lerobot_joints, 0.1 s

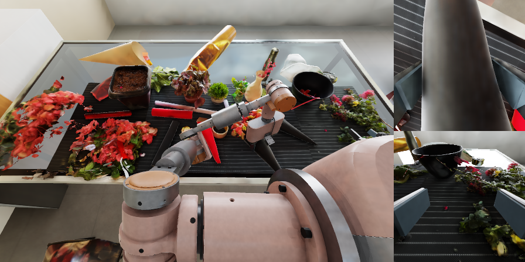R joints 61 -74 -79 -122 19 25 -1, 373 -417 127, 94 -1 -35, -1 -100 1, 78. L joints -124 -95 155 -102 -49 114 69, 307 53 114, -24 -11 -96, -41 91 -1, 66. Camera 8 320 757, 50 2 -87, 2 -100 -1
{"right_j1.pos": 61.0, "right_j2.pos": -74.0, "right_j3.pos": -79.1, "right_j4.pos": -121.8, "right_j5.pos": 19.5, "right_j6.pos": 25.0, "right_j7.pos": -1.1, "right_grip.pos": 100, "left_j1.pos": -124.0, "left_j2.pos": -95.5, "left_j3.pos": 155.4, "left_j4.pos": -102.3, "left_j5.pos": -48.9, "left_j6.pos": 113.5, "left_j7.pos": 69.2, "left_grip.pos": 85}

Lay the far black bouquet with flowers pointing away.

{"right_j1.pos": 64.6, "right_j2.pos": -71.0, "right_j3.pos": -79.2, "right_j4.pos": -124.5, "right_j5.pos": 21.5, "right_j6.pos": 35.4, "right_j7.pos": -1.9, "right_grip.pos": 100, "left_j1.pos": -124.0, "left_j2.pos": -95.5, "left_j3.pos": 155.4, "left_j4.pos": -102.3, "left_j5.pos": -48.9, "left_j6.pos": 113.5, "left_j7.pos": 69.2, "left_grip.pos": 69}
